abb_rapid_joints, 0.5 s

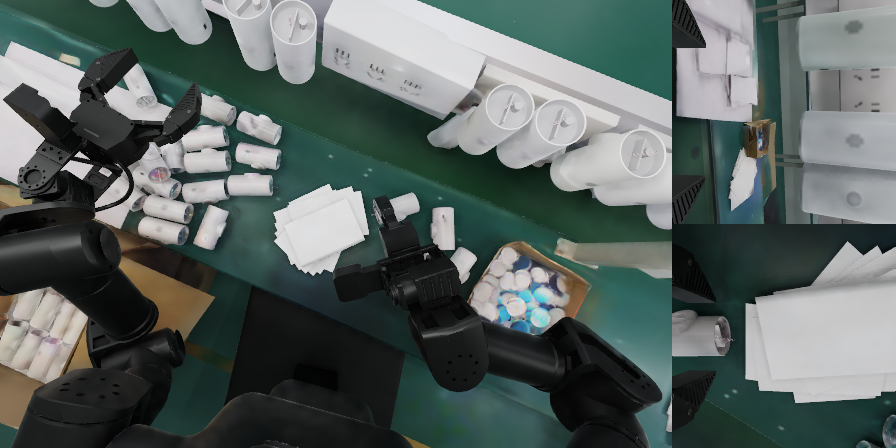R joints -31 -42 74 -139 68 54 89, 347 -53 59, 38 16 -91, 78 47 41, 65. L joints 3 13 34 -144 7 62 -43, 485 342 264, 94 -25 -25, -26 -97 -2, 108. Camera 264 29 764, 7 2 -100, 23 -97 0
T_ROB_R: MoveAbsJ [-31.3,-42.2,73.6,-138.5,68.4,53.5,88.8], vmax, fine, tool0;
T_ROB_R: g_MoveTo 64.9;
T_ROB_L: MoveAbsJ [2.7,12.9,34.0,-143.7,7.4,62.2,-42.9], vmax, fine, tool0;
T_ROB_L: g_MoveTo 107.8;

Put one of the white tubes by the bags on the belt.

T_ROB_R: MoveAbsJ [-31.5,-41.4,74.7,-133.9,65.2,51.8,83.5], vmax, fine, tool0;
T_ROB_R: g_MoveTo 64.7;
